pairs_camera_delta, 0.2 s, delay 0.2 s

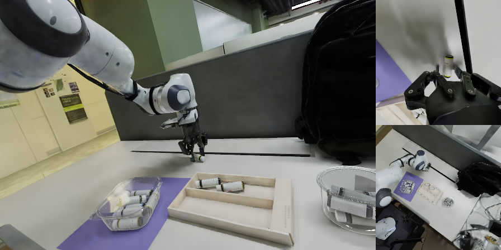R 41 136 772, 21 95 24, 76 -31 57, 48. Camera 341, -22 -94 -24

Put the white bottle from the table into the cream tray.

position x=+2 y=-1 z=+3 rotation rx=+0.2 ry=+0.0 rz=-0.2
